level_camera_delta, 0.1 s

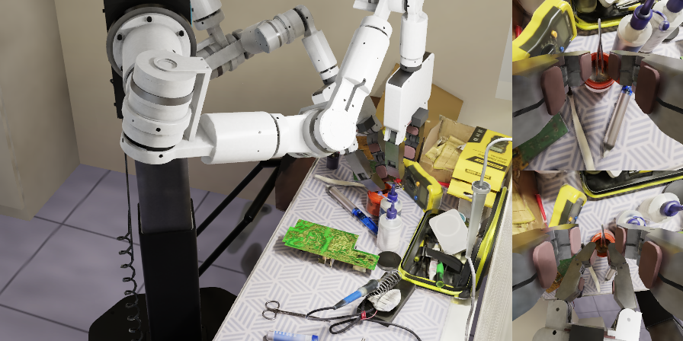R 349 1153 1576, 6 100 8, -60 10 -79, 59. L 310 1229 1603, 45 82 -35, -61 0 -79, 35. Base. Camera 1310, 0 60 80, 100 0 0

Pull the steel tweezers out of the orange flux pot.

R499507499498501501477 L501498499500500500499 B500500500
